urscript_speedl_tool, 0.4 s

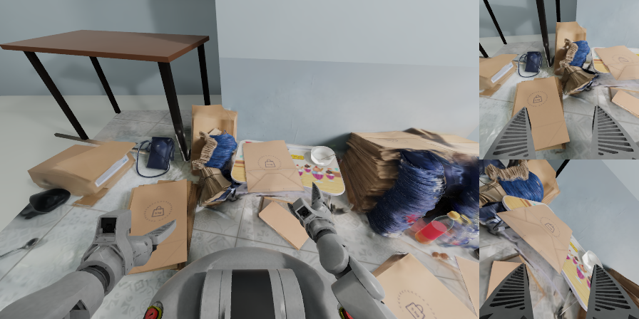R 251 628 492, 2 38 92, 69 -67 26, 119. L -258 514 299, -4 61 79, 100 3 3, 119. Base. Camera 975, 0 66 75, 100 0 0

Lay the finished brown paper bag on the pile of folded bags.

speedl(in_tool([0.074, -0.117, 0.141, 0.07, 0.45, -1.11]), a=5) # right
rq_move(2) # right
speedl(in_tool([0.000, 0.000, 0.000, 0.00, 0.00, 0.00]), a=5) # left
rq_move(2) # left
set_base([0.000, 0.000, 0.000])
